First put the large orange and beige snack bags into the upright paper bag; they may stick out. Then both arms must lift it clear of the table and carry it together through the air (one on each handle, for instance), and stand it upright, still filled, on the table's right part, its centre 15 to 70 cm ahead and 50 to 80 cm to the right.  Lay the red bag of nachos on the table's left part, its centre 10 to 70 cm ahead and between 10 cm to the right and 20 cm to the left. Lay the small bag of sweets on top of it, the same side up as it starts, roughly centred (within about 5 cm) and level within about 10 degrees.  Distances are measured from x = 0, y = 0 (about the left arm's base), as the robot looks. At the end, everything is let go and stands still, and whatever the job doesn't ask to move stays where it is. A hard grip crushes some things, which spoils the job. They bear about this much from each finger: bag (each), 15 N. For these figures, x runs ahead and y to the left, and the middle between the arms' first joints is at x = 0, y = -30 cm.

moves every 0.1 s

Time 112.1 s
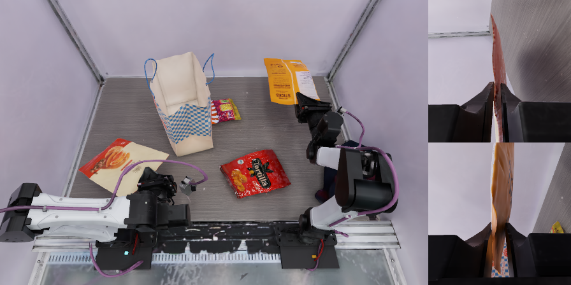C561 R578664390498502600500600498015 L446670322492531595518594471008

R501504501
R501503500
R501502500
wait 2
R497496501499498501500 L504486501501501501500
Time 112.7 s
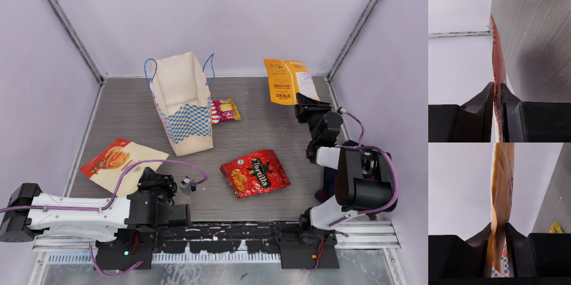C561 R578665390499503600500600497015 L446670322492531595518594471008

R493490501499497501500 L507471503
R490484502499495501500 L509458505502502502500
R491484500500496501500 L505467504502501504500
R487480498500494501500 L502467504503502507500
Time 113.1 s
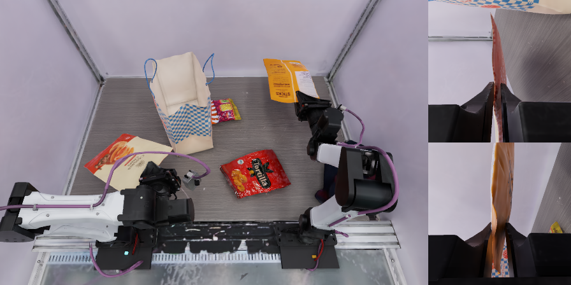C561 R578664392498506600500600494015 L451661323496531595524593471008

R484475497501493501500 L500464505504501509500
R482471497501492502500 L503455506504501509500
R484473497502493502500 L501463505504501508500
R484474496502493502500 L501464505504501509500
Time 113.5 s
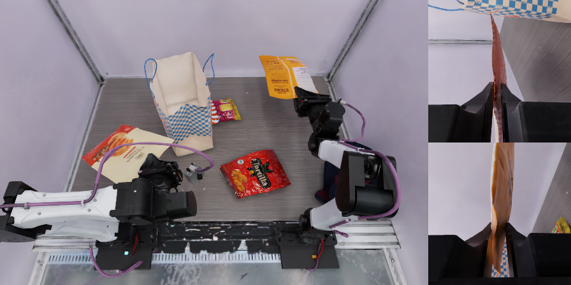C561 R575659393494506600500600494015 L454649324497528596523594473008

R484476496501492502500 L501464505504501510500
R482474496500492502500 L505456506504501509500
R484475495501493502500 L503464506504500507500
R483473495502493502500 L503465506504500507500
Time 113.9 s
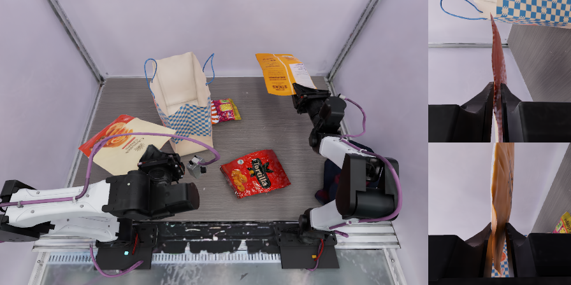C561 R573655394490507599500600493015 L457638325498526597521594475008

R483473494501492503500 L504464506504500508500
R482473496500492503500 L508456506505501508500
R485475495501493503500 L505465505504500506500
R484473494502493503500 L506466505504500507500
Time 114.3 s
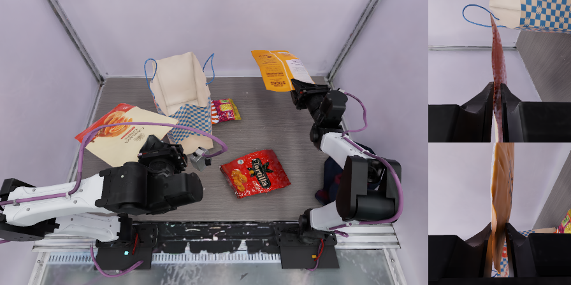C561 R570651395485508599499600492015 L460627326498523597520595478008

R483473493501492503500 L508465506504500506500
R482471494501492502500 L512458507505500506500
R484473493501493502500 L508467506504500505500
R483472492502493502500 L510466506504500503500
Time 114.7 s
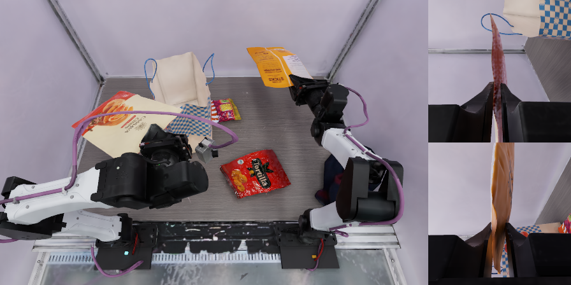C561 R567647396481509598498600491015 L464617327499520598518596480008

R483473492501492502500 L513466507504500503500
R482471493501492503500 L519459508505500501500
R484474492501493502500 L514469507504500501500
R484474492501493502500 L516469507504500500500
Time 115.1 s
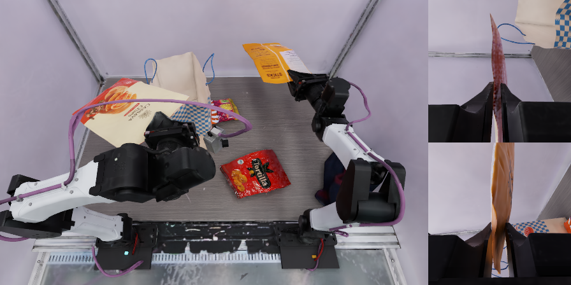C561 R565642396477509597498599490015 L469607329500517599518597483008

R483475491500492502500 L519468507504500500500
R482472492500492503500 L525462509504500498500
R484474492501493503500 L520471507504500498500
R483475491501492502500 L522475508503500497500
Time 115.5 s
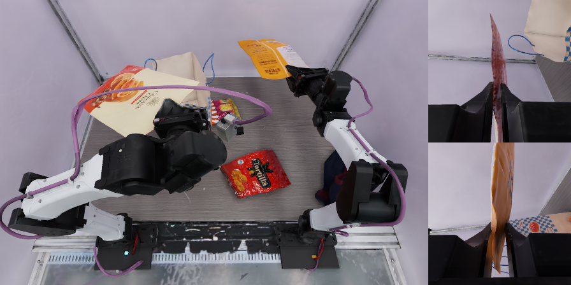C561 R562638397473510596498599490015 L476598331501513599520597487008

R483477491500492502500 L525475509503501496500
R482474492499491502500 L533469511504501493500
R484477492500493502500 L527478509503501494500
R484478492500493502500 L530483511503501493500
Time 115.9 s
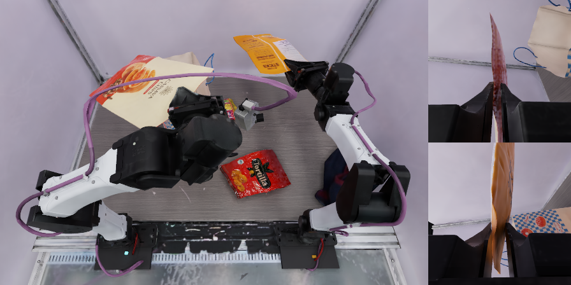C561 R559632397468509594498599490015 L484591333502510599524596490008

R484483492498492502500 L533485513503502491500
R482482493497491502500 L539482516503502487500
R484483493498492502500 L532486513502503489500
R483485494498492502500 L533492517502504487500
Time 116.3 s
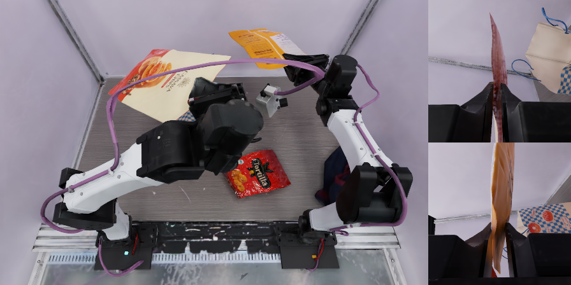C561 R556625397464509593498600490015 L494588336501507600532594493008

R483490495497492502500 L534497521501505486500
R482491496496492502500 L538498526501505484500
R485492496496493502500 L536498522501506486500
R485494496496493501500 L533503521501508487500
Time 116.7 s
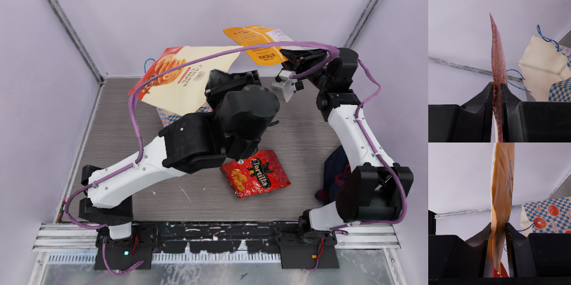C561 R553621396460509591498599489015 L502589342500506600541591494008

R487496496496494501500 L526503519501508488500
R487497496496494501500 L521500519501508487500
R488498496497494501500 L521502519501507488500
R489498496497494501500 L523503517500508489500
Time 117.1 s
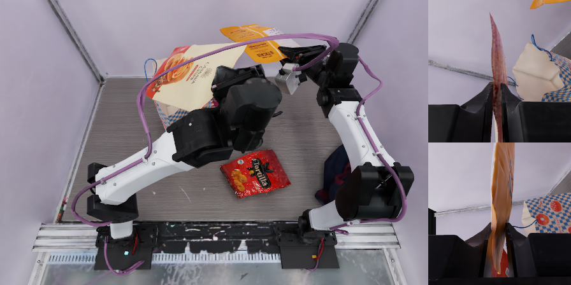C561 R552619396457511590499599488015 L505590347501506600547588494008

R490499496498495501500 L522502514500508490500
R490499496498495501500 L519499512501508490500
R490499496498495501500 L515499511501507491500
R490498496498495501500 L515498511501507491500
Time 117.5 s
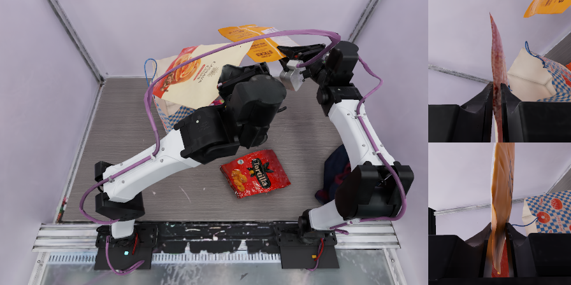C561 R551619397456511589499599487015 L508591349502506600550586494008

R491497496498495501500 L516499511501507491500
R492498496498496500500 L516500510500507492500
R492500496499496500500 L514498507501507492500
R493501496499496500500 L512496505501507493500
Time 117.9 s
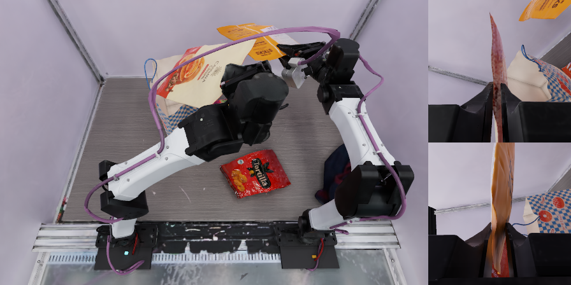C561 R550617397455511589499599487015 L510593351503506600552585493008

R493502496499496500500 L509495504501506494500
R493503496499496500500 L509496504501506495500
R494502497499497500500 L508496504501506495500
R496502498 L507496503501505495500
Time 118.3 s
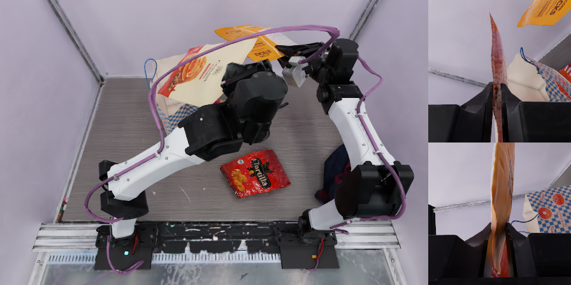C561 R549618396453512587499599486015 L511592351505506600554584492008

R498501499 L506497502500504496500
L503498501500503498500
hold
L499498500
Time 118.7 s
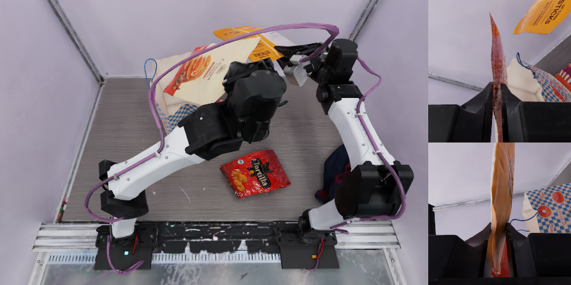C561 R548618396452512587499599485015 L512592352508506599556582491008

L498498499
L497498499
L497498499
L497498499
L498498499
L498498499
L498498499
L498498499
L498498499
L498498499
L499498499
L498498499
L499499499
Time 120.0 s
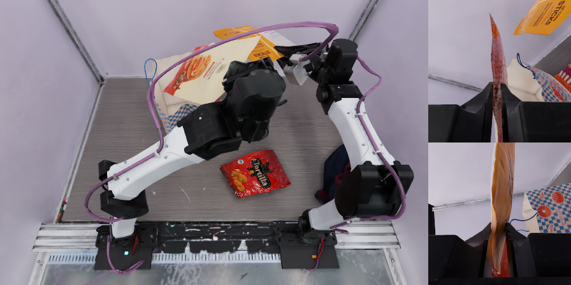C561 R548618396452512587499599485015 L512591352508506599556582491008

hold
hold
L495506507498499498500
L490511513497499496500
L486514519495498495500
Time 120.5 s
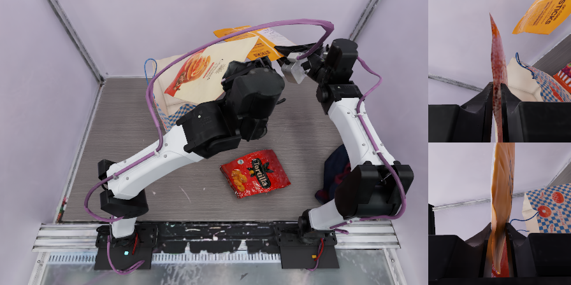C561 R548618396452512587499599485015 L511593354508507599558581490008

L484516522494498495500
L486518521494499494500
L489519519494500494500
L489518518494500493500
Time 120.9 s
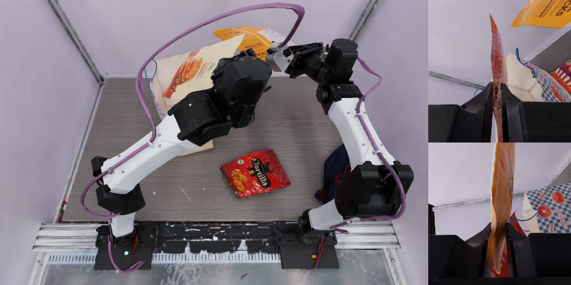C561 R548618396452512587499599485015 L505596361505512599563576488008

L489518519493499494500
L489520520493499494500
L490521520493499494500
L491521520493499493500
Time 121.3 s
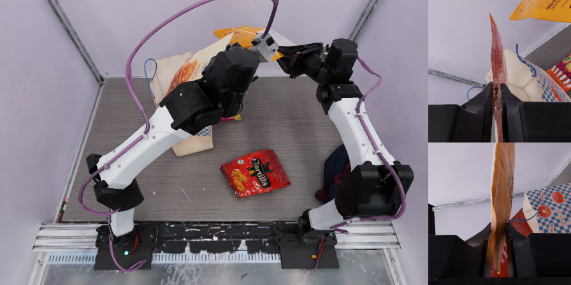C561 R548618396452512587499599485015 L500600366504517598569571485008

L491521520493499493500
L491521520493498494500
L490521520493498493500
L490521520493498493500
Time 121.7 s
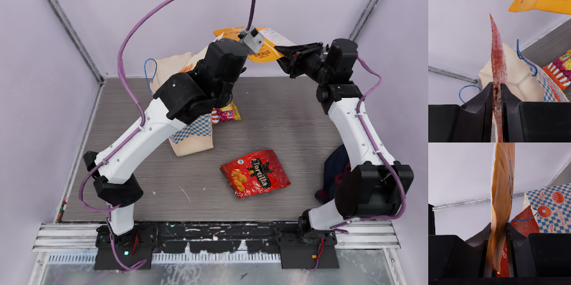C561 R548618396452512587499599485015 L496605372502523597573566483008

L491521520493498492500
L492522520493497492500
L492522520493497492500
L493522519494497492500
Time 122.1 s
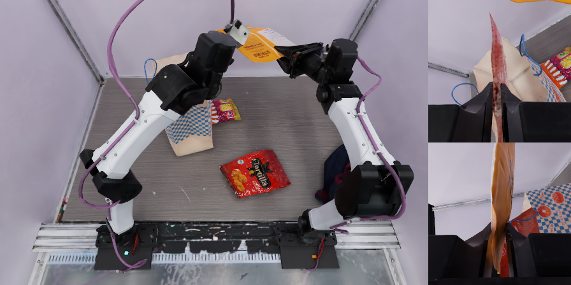C561 R548618396452512587499599485015 L490608377500529596579559482008

L494524520494496493500
L495526520493496493500
L495529519493496494500
L496530520492496494500
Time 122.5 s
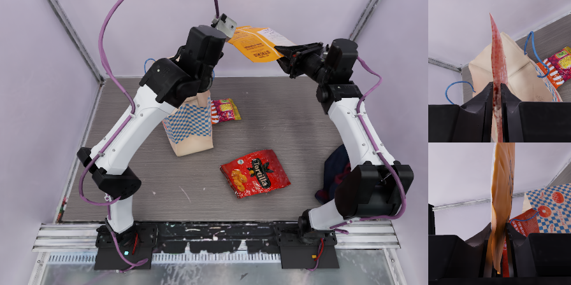C561 R548618396452512587499599485015 L485611381499533594584551483008

L496530520493495494500
L496532520492495494500
L496532520493495494500
L495531519493494494500
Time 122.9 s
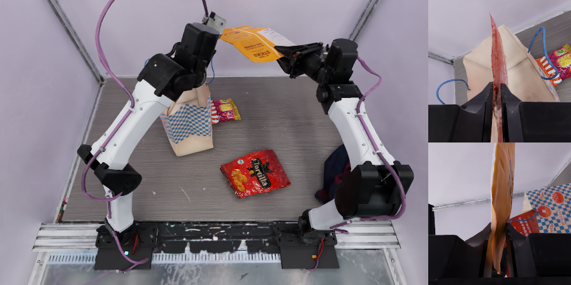C561 R548618396452512587499599485015 L482616385496539592588545485008

L495531519493494494500
L495534519493493495500
L496536519492493495500
L496535519493493496500
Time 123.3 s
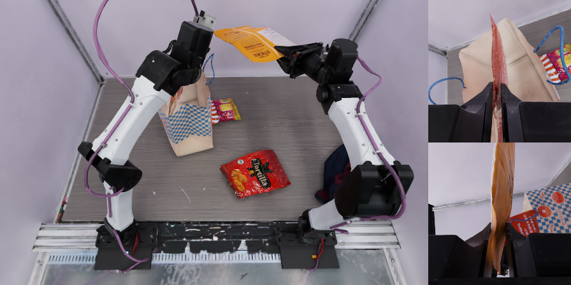C561 R548618396452512587499599485015 L478621388493544590592538489008

L495535518493492496500
L495534518494492496500
L494534518494492495500
L495534518494491495500
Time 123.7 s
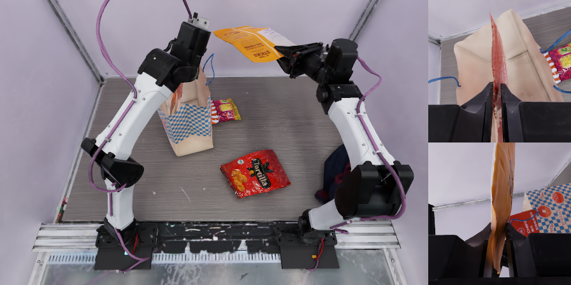C561 R548618396452512587499599485015 L475627391489548587594533494008

L496536518494491496500
L498540518494491496500
L500539517495491496500
L501537516496490495500
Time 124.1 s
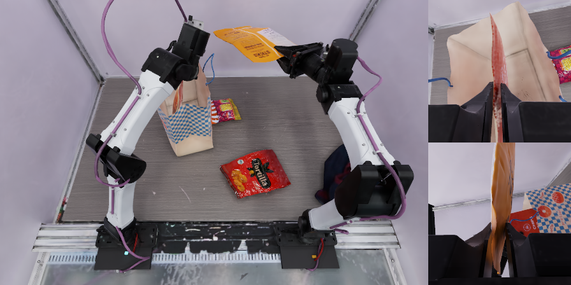C561 R548618396452512587499599485015 L473633394484552584596528500008

L502538516496490496500
L503539516496490497500
L503536514497491498500
L502530512498491499500
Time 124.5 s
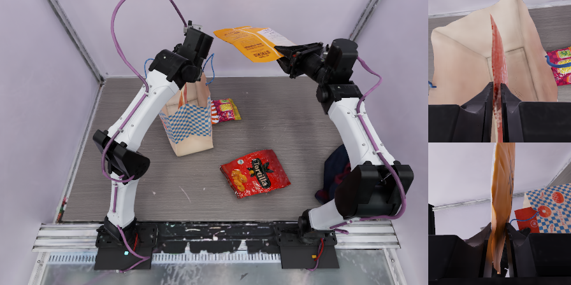C561 R548618396452512587499599485015 L475640397482555581597523506008

L501524510499492499500
L501524510499492500500
L502525510499492501500
L501523510499492501500
